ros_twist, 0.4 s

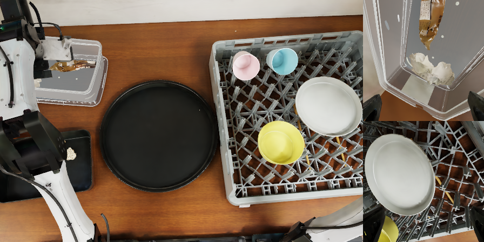R 304 -482 206, 28 25 -93, -51 -78 -36, 93. L 532 429 155, 36 29 -89, -91 -12 -40, 93. Camera 32 28 894, 36 -1 -93, -4 -100 -1

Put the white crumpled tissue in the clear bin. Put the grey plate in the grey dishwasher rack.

right_twist: {linear: {x: -0.001, y: 0.000, z: 0.001}, angular: {x: 0.00, y: 0.00, z: 0.00}}
right_gripper: {position: 0.093}
left_twist: {linear: {x: 0.002, y: -0.002, z: 0.001}, angular: {x: 0.00, y: 0.00, z: 0.00}}
left_gripper: {position: 0.093}
